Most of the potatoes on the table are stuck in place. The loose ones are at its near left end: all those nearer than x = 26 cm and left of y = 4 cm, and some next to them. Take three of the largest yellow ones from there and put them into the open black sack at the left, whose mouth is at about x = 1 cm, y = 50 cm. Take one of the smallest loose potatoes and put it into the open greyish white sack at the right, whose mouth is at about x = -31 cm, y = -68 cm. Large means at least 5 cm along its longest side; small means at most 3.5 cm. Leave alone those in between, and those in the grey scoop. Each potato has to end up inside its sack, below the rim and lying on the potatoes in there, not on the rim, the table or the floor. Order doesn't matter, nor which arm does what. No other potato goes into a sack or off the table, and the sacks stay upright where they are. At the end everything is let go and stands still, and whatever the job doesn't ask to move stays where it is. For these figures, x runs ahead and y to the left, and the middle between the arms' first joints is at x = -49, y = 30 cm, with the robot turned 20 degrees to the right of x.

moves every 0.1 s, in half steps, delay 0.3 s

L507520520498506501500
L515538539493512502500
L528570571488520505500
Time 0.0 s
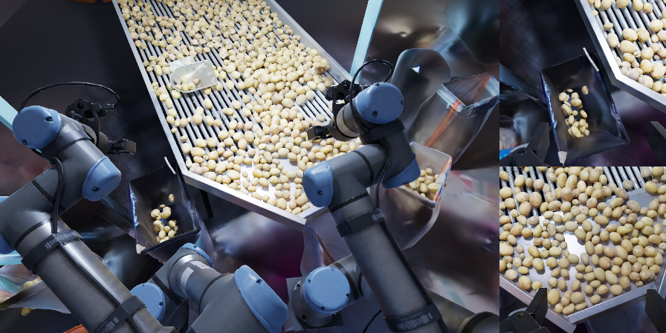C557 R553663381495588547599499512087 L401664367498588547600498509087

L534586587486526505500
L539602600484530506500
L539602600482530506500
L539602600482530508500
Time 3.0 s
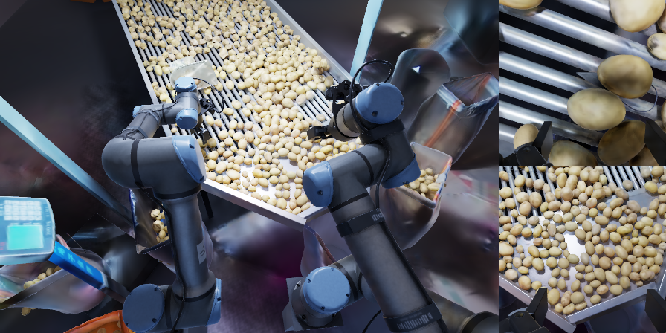C557 R553663381495588547599499512087 L437756452500600500571500430082

L500526498500500500460
L500512500500500500460
L500502498500500500460
L500500500500500500460
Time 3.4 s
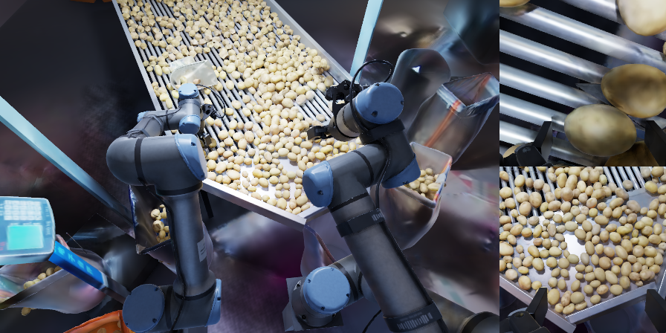C557 R553663381495588547599499512087 L437763453500600500571500430081

L500500500500500500460
L500500500500500500460
L500470500500500500460
L500440500
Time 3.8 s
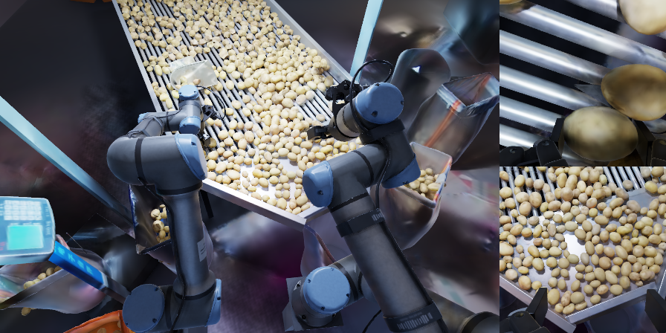C557 R553663381495588547599499512087 L437764453500600500571500430062

L492392492
L482368481
L451380449500472500490
L426410424500444500490
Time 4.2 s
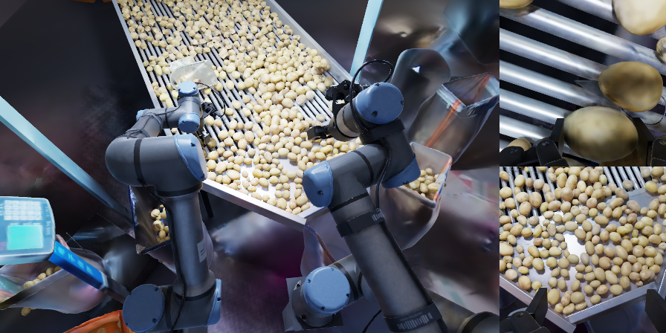C557 R553663381495588547599499512087 L437758452500600500571499430062

L403458398500424500490
L399480393501426502490
L394498387500428502490
L393498389500428500490
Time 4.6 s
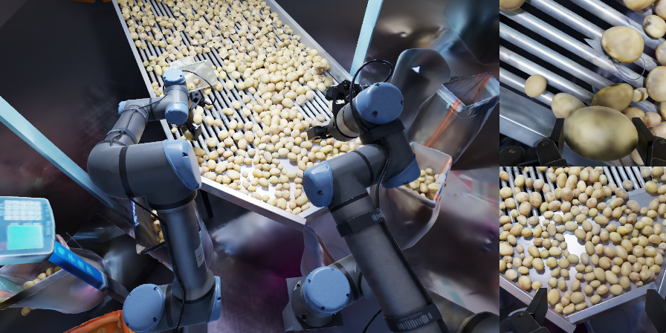C557 R553663381495588547599499512087 L428739442500600499585499447062

L395514390500422500490
L399528393502416500490
L410560404500424500490
L418580414500434500490
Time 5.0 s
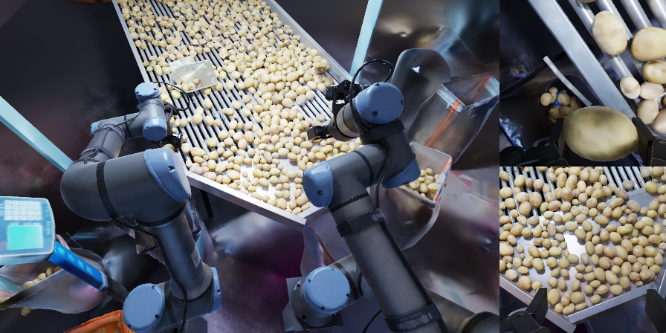C557 R553663381495588547599499512087 L409738422500600499600500491062

L440612436500464500490
L453630449500484500490
L474648473
L487652485
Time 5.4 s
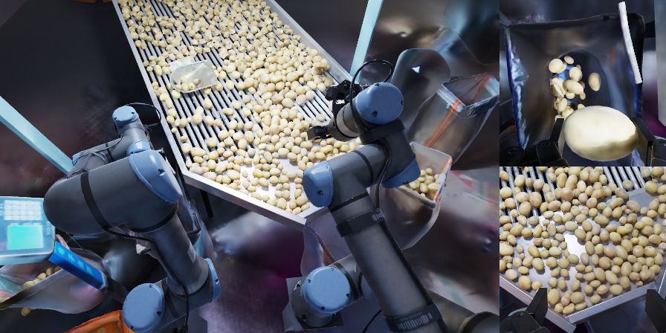C557 R553663381495588547599499512087 L393750405500600500594500535062

L497656495
L499654496
L499654498
L500654498
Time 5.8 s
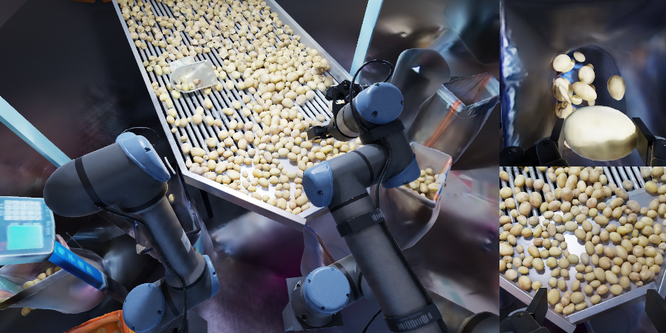C557 R553663381495588547599499512087 L388776400500600500592500538062

L500652498
L500648498
L500620498
L500594500
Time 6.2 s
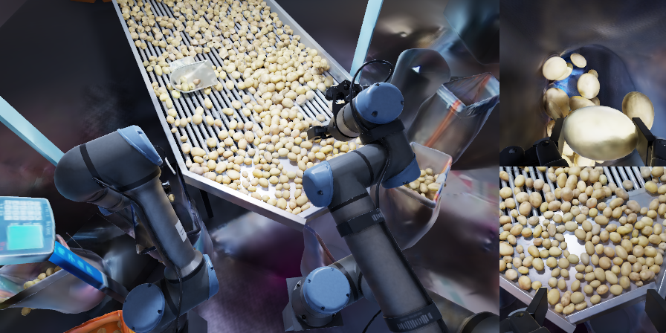C557 R553663381495588547599499512087 L388804400500600500592500538062

L498564500
L498558500
L500532498500500500516
L500514500500500500516
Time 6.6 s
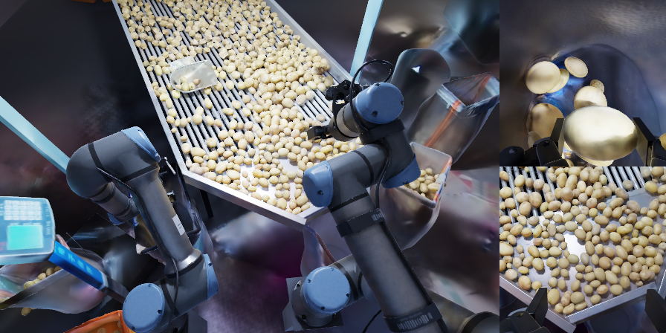C557 R553663381495588547599499512087 L388824400500600500592500538062

L500500500500500500516
L500500500500500500511
hold
hold
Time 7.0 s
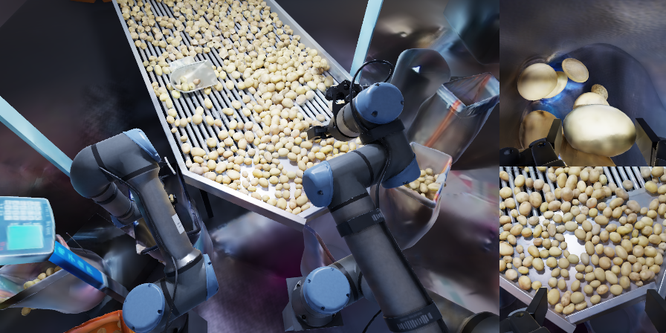C557 R553663381495588547599499512087 L388830400500600500592500538072

hold
hold
L500470500
L500440500
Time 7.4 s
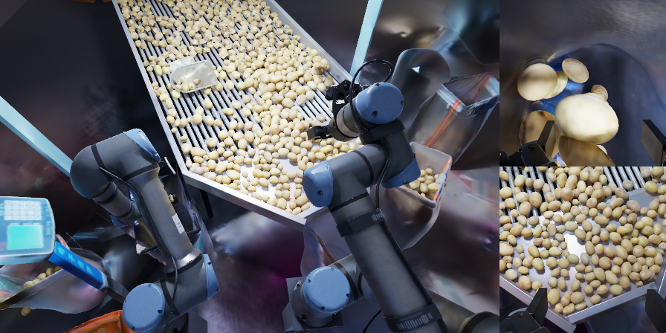C557 R553663381495588547599499512087 L388830400500600500592500538078

L498392501
L498368501
L498346501
L500346500
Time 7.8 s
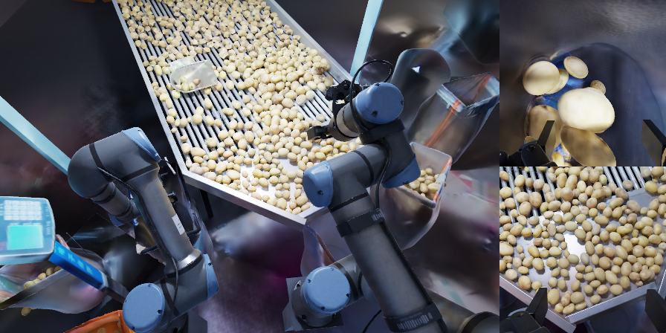C557 R553663381495588547599499512087 L388823400500600500592500538078

L500346500
L500348500
L500348502
L499348504
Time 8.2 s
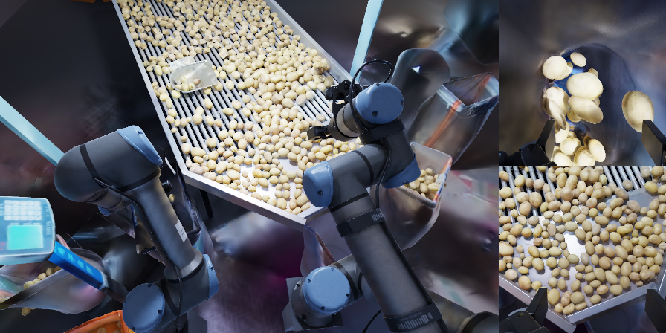C557 R553663381495588547599499512087 L388796400500600500592500539078

L512348511
L524350518
L553366538
L572384553
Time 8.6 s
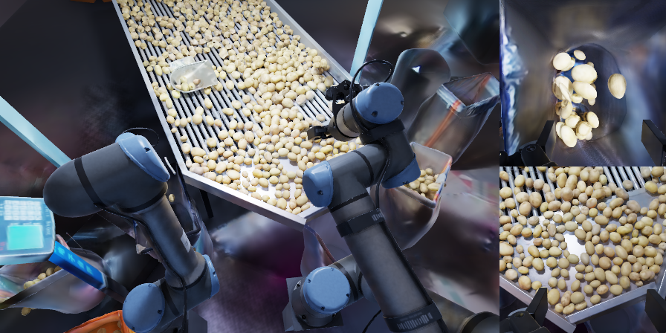C557 R553663381495588547599499512087 L389769400501600500592500539078

L600422570500504500500
L612450579
L623486586
L625504586500502500500
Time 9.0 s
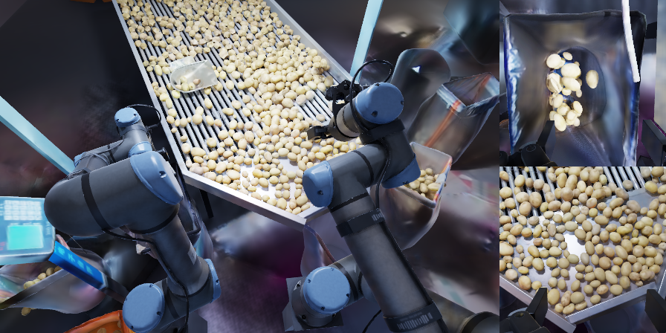C557 R553663381495588547599499512087 L399746407500600500592500538078

L622518583
L620518581500504502500
L593516564
L571512548
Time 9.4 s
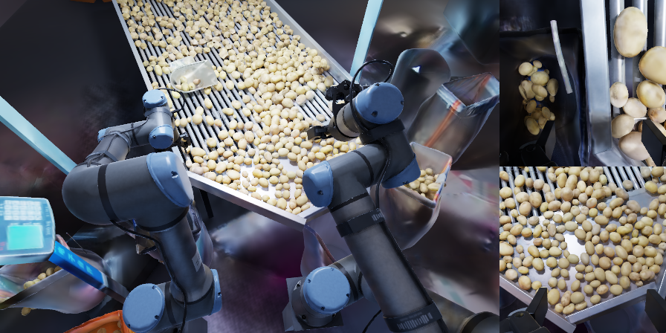C557 R553663381495588547599499512087 L420742423500600500593500537078

L532508522
L516504510
hold
hold
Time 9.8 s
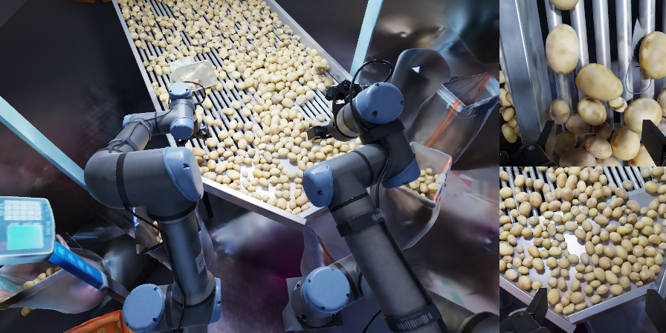C557 R553663381495588547599499512087 L436745434500600500594500535078

L493520513500496500500
L486540525500490500500
L482562533500486500500
L482570531500486500500
L487566518500492500500
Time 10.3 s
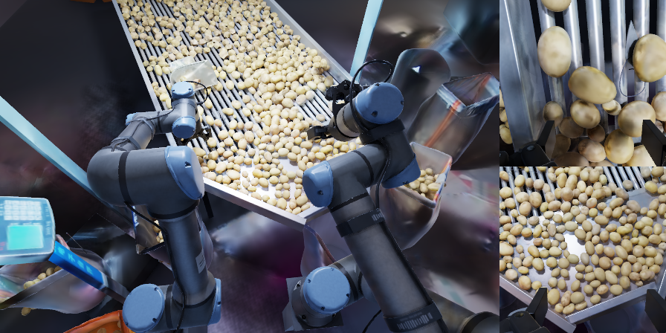C557 R553663381495588547599499512087 L437747435500600500593500536078

L494556509
L498544500
L498542500
L498526500500500500460
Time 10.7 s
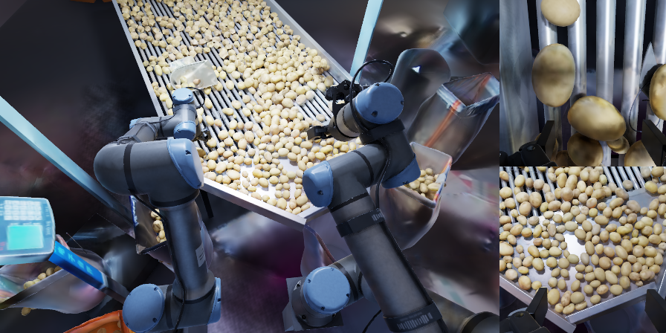C557 R553663381495588547599499512087 L435758440500600500590500543078

L498512500500500500460
L498502500500500500460
L499500498500500500460
L498496500500500500460
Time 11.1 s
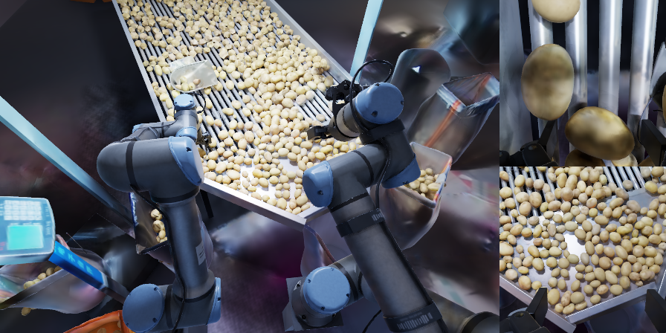C557 R553663381495588547599499512087 L434764440500600500590500543068

L498498500500500500460
hold
L498496501
L498496501
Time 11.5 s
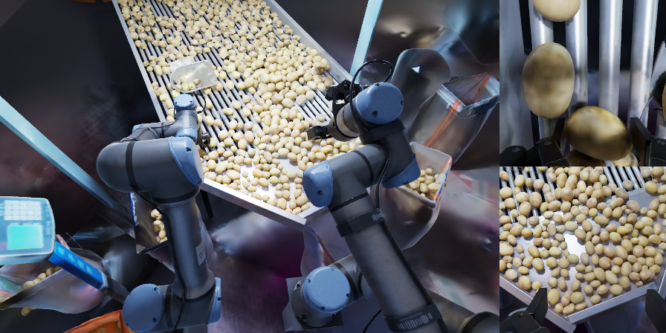C557 R553663381495588547599499512087 L435764439500600500590500543059

L498496501
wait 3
L500472500
L500444500
L494400492
L486378482
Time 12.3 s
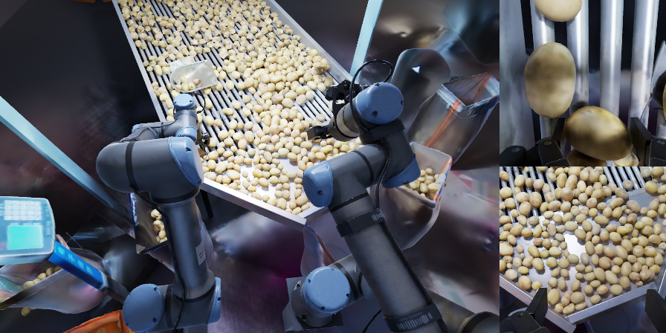C557 R553663381495588547599499512087 L434763439500600500590500543059

L461384449
L439410421500502500490
L419456392
L415480386500504500490
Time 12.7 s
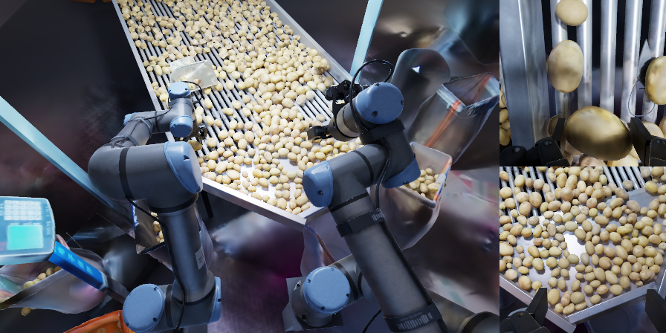C557 R553663381495588547599499512087 L432746437500600500590500543059

L414502382
L413504384500504500490
L415522384
L414536388500504500490
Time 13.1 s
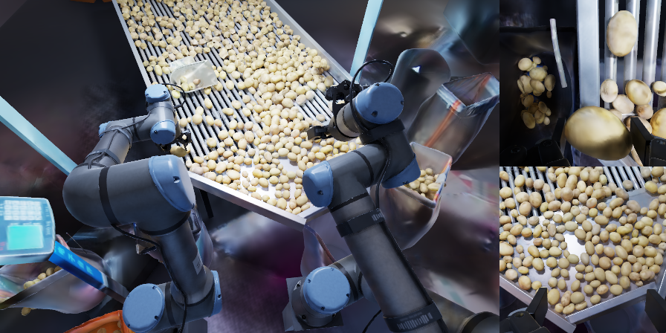C557 R553663381495588547599499512087 L418737419500600500591500541059

L425570401
L435592412500504500490
L456622438
L468634453
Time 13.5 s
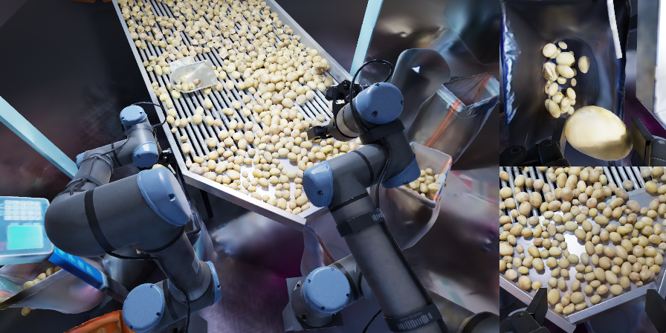C557 R553663381495588547599499512087 L403741398500600500592500540059

L485646476
L493648486
L501652496
L501652496
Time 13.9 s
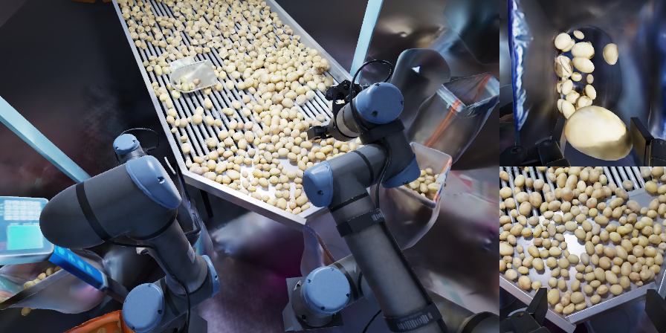C557 R553663381495588547599499512087 L394762387499600500592501538059

L503652497
L503652497
L503646497
L503642497
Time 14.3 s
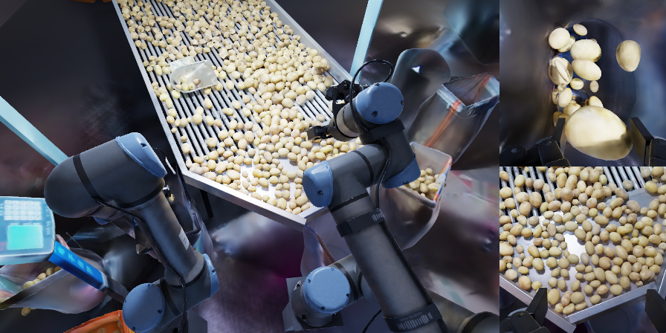C557 R553663381495588547599499512087 L394789386499600500592501538059

L503612497
L503590497
L502562499
L502558499
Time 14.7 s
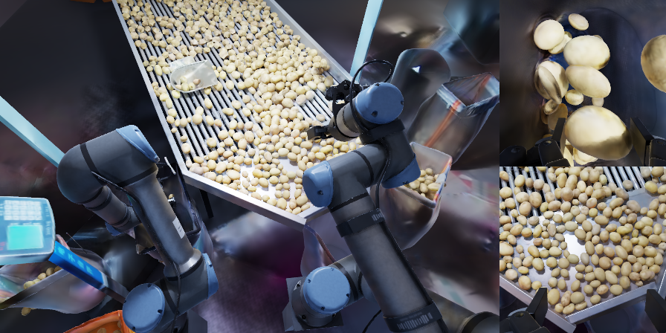C557 R553663381495588547599499512087 L394815386499600500592501538059

L502532499500500498517
L503516497500500498517
L501502496500500500517
L500502498500500500512
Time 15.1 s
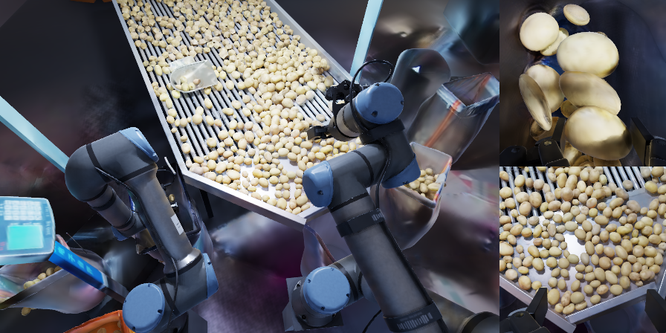C557 R553663381495588547599499512087 L394826386499600500592500538059

hold
L502502499
hold
hold
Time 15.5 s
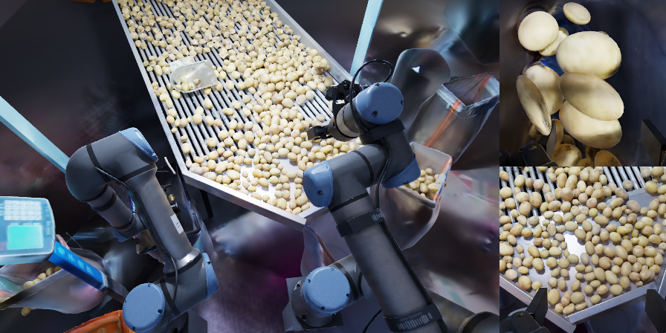C557 R553663381495588547599499512087 L394827386500600501592500538076

L502472499
L500444498
L500394502
L499370504
L499348504
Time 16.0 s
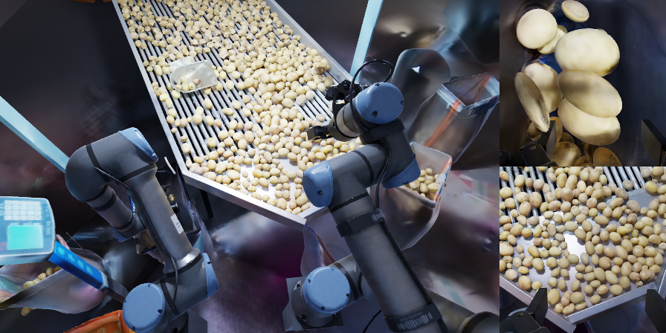C557 R553663381495588547599499512087 L394825386500600500592500538076

L500348502
L500348502
L500348502
L499348504
